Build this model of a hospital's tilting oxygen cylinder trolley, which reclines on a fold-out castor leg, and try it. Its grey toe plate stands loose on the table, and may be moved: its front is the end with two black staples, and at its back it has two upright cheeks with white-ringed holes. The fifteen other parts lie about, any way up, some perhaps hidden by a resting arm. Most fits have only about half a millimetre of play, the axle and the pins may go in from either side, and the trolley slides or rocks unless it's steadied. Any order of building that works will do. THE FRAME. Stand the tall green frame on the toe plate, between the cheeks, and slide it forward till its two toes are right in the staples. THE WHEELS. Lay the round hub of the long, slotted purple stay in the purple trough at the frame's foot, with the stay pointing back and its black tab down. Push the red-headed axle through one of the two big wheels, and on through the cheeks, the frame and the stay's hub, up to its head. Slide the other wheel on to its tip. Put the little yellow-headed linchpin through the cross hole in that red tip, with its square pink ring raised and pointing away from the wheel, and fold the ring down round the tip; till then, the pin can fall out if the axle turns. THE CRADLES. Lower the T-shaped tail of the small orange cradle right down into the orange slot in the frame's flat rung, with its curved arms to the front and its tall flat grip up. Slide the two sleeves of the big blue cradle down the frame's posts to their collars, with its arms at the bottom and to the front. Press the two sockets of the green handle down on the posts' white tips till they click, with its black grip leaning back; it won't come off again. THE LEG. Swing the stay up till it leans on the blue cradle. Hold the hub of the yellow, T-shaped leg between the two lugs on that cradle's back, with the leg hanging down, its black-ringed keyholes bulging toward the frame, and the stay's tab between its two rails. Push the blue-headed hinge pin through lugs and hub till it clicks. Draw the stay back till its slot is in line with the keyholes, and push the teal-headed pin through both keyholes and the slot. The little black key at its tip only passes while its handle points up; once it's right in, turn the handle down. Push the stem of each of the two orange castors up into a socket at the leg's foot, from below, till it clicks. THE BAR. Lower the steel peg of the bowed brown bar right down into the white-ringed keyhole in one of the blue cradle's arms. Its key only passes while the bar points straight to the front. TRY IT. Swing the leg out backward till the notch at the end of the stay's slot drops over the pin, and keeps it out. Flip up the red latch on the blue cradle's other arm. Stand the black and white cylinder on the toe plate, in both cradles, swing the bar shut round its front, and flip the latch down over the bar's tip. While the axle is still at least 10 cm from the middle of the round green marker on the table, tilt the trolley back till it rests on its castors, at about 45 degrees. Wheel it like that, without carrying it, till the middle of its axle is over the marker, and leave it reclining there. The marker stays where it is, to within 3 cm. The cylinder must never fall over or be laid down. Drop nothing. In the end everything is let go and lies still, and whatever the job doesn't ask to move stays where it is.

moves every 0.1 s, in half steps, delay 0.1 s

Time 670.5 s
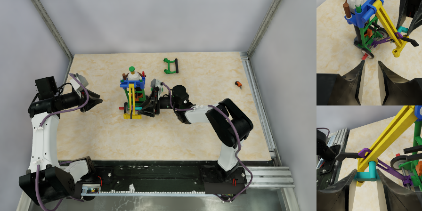C561 R467694357400500501501532595032 L430673361578534553557500418023

R519464481505490507490
R517468483505490507490
R514476490505492507490
R509488497503494505490
